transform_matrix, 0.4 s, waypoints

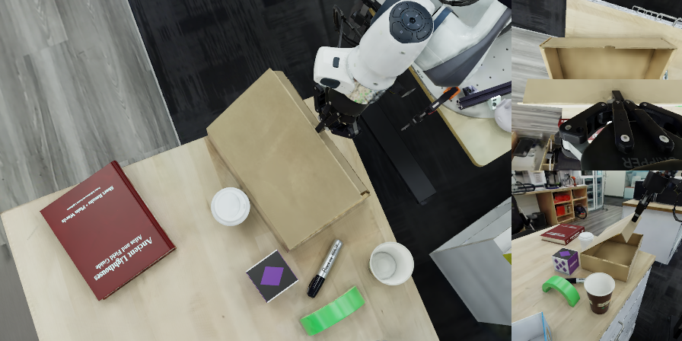R 489 97 210, 35 2 -94, -4 100 0, 0. Camera 770 309 1350, -11 -18 -98, -85 52 0
matrix: -0.937 -0.043 0.346 0.489 -0.040 0.999 0.016 0.097 -0.346 0.001 -0.938 0.210; gripper: 0.000

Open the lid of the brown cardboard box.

matrix: -0.944 -0.044 0.327 0.528 -0.042 0.999 0.013 0.099 -0.327 -0.002 -0.945 0.246
